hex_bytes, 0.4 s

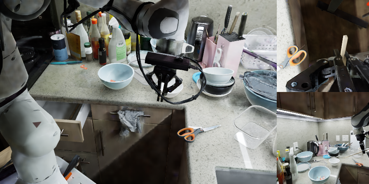R 79 558 711, -12 97 -23, -97 -6 24, 5. Camera 766, 0 60 80, 100 0 0

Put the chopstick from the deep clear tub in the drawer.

7F2A7083980581F7E0FFE
